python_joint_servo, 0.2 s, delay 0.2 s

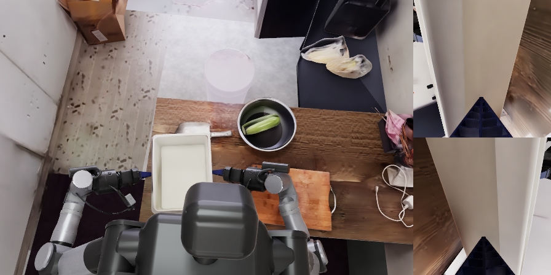R joints -3 -27 13 -112 -78 66 108, 296 -11 137, 12 87 -48, -1 48 88, 0. L joints 12 52 3 -99 117 67 -83, 277 224 137, 24 -84 -48, -8 48 -87, 0. Camera 24 0 1335, 33 1 -94, 5 -100 0
right.servo_j([-0.059, -0.463, 0.220, -1.958, -1.368, 1.148, 1.885])
right.gripper.move(0.000)
left.servo_j([0.215, 0.902, 0.057, -1.731, 2.034, 1.161, -1.447])
left.gripper.move(0.000)

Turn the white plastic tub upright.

right.servo_j([-0.021, -0.400, 0.272, -1.871, -1.322, 1.095, 1.858])
left.servo_j([0.170, 0.858, -0.011, -1.604, 2.014, 1.179, -1.412])
